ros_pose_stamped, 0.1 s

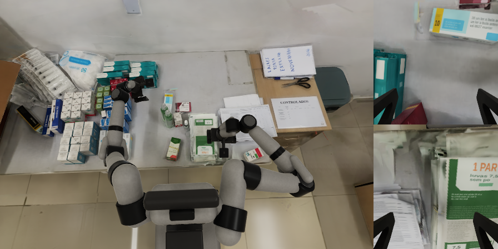R 314 -179 146, 1 1 -100, 1 100 1, 89. L 617 209 135, 26 -41 -88, -97 -13 -22, 89. Camera -41 -17 1161, 40 0 -91, -2 -100 -1
right_pose: {position: {x: 0.3137, y: -0.1791, z: 0.1463}, orientation: {x: 0.007, y: 1.000, z: 0.004, w: 0.005}}
right_gripper: {position: 0.0891}
left_pose: {position: {x: 0.6173, y: 0.2089, z: 0.1352}, orientation: {x: 0.713, y: -0.655, z: 0.239, w: 0.065}}
left_gripper: {position: 0.0889}

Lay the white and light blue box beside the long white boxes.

left_pose: {position: {x: 0.6238, y: 0.1634, z: 0.1289}, orientation: {x: 0.698, y: -0.691, z: 0.184, w: 0.042}}
